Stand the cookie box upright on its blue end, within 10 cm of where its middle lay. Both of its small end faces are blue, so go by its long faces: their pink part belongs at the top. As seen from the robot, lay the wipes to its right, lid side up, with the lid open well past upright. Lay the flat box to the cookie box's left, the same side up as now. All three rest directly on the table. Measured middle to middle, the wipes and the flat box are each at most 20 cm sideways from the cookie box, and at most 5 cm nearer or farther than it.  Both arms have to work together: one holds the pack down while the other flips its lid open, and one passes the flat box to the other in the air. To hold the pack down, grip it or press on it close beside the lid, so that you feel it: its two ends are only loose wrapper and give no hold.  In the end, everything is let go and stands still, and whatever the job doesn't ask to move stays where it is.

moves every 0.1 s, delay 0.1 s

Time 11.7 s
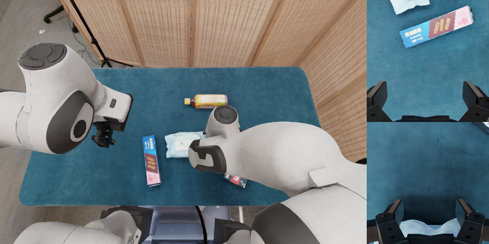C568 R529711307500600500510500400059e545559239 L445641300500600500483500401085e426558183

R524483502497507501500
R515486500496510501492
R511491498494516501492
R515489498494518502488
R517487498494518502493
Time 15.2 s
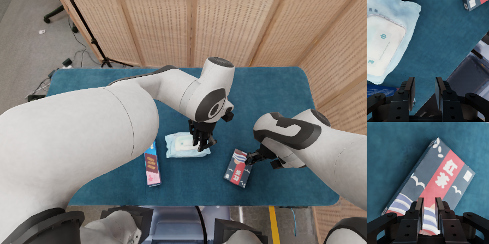C568 R565702284464591477410460484015e561553228 L510672294487590459557473422024e447554243

R508500489497511502500 L536515496494490504493
R505499493498507502500 L525512500496493503500
R504499494498508501500 L520510501497493503491
R503499493497510501500 L523510498497491504491
R507499489497511501500 L533518495495490504494
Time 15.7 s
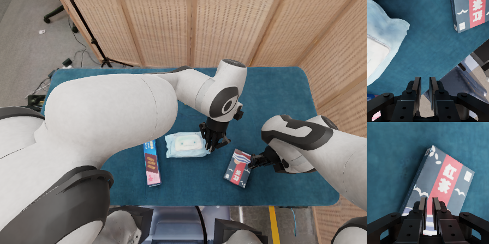C568 R568702280459589479409459504009e562553227 L523677293488587451572473435008e453561256

R505498492498507501500 L522515498496494502500
R503498494498508501494 L518515500497494502495
R504499493497510502494 L518518498497492503495
R507500490497511502500 L525527494496492503500
R505499493498508501500 L519521497497495502500
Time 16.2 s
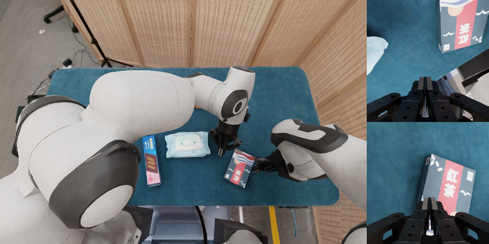C568 R572702276454587483412458522003e564553225 L535687290491582444581474448001e459569265

R502499495498506501500 L510513500498497501500
R501499496498506501500 L506511499499497501500
R503499495498505501490 L507517496499497501499
R502499496499504501497 L508516497499497501499
R501499497499504501498 L506509500
